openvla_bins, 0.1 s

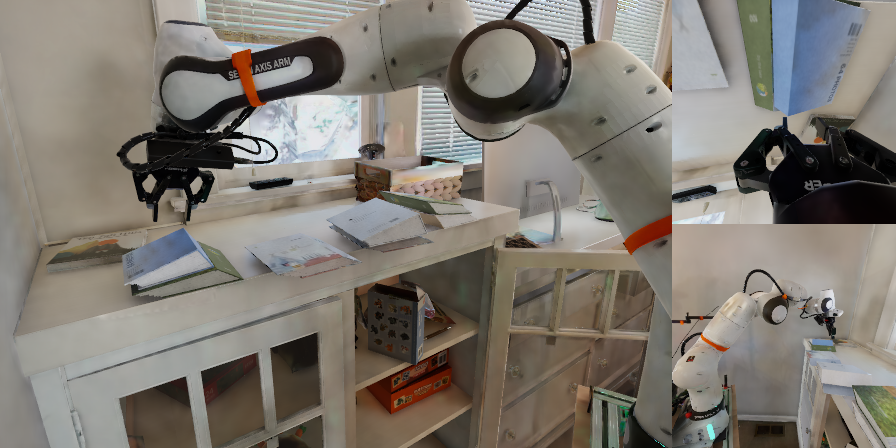R -320 -17 748, -26 86 45, -85 1 -52, 54. Camera 277, -3 -96 -27

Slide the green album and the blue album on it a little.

128 128 128 128 128 128 160
